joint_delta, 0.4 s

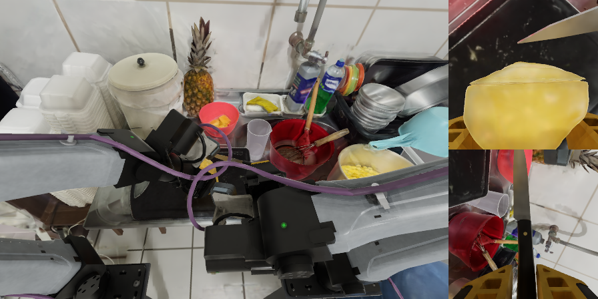R joints 89 70 41 -67 74 -8, 162 -94 184, 96 -5 -28, 29 23 93, 15. L joints -44 73 37 -21 -1 -1, 222 39 82, 41 -37 -84, -67 -74 0, 58. Camera -80 7 532, 66 -6 -75, -5 -100 4

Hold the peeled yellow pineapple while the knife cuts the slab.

R536600565386489662485 L500499500500500500495
